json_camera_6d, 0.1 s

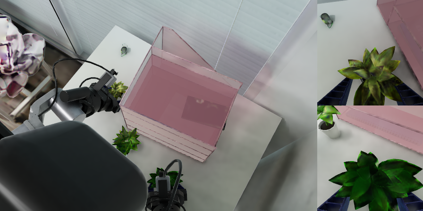R 17 263 1018, -7 -43 90, 100 -9 3, 73. L -158 -43 1133, 47 -21 86, 73 64 -25, 73. Camera 1068, 0 -35 -94
{"right": {"position": [0.017, 0.263, 1.018], "rotation": [-0.071, -0.900, -0.431, 0.995, -0.093, 0.030], "gripper": 0.073}, "left": {"position": [-0.158, -0.043, 1.133], "rotation": [0.499, -0.739, -0.452, 0.727, 0.641, -0.245], "gripper": 0.073}}

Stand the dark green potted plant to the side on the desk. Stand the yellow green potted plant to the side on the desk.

{"right": {"position": [0.017, 0.261, 1.020], "rotation": [-0.071, -0.900, -0.431, 0.995, -0.093, 0.030], "gripper": 0.031}, "left": {"position": [-0.157, -0.044, 1.134], "rotation": [0.498, -0.739, -0.454, 0.728, 0.641, -0.245], "gripper": 0.031}}
